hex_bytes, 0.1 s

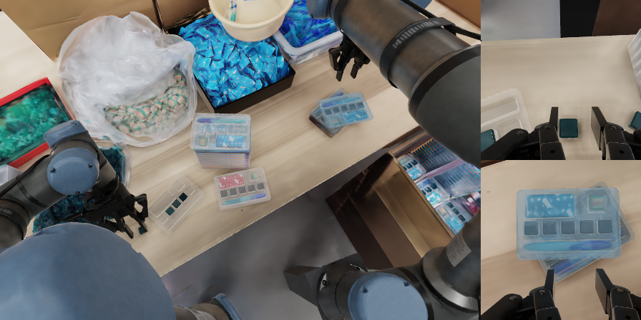R 311 628 511, 6 96 -28, -97 0 -23, 40. L -281 724 76, 29 77 -57, -89 0 -45, 33. Camera 760, 0 93 36, 100 0 0

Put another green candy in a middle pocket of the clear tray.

8008008008008008008C08047F57FC8008008009E1
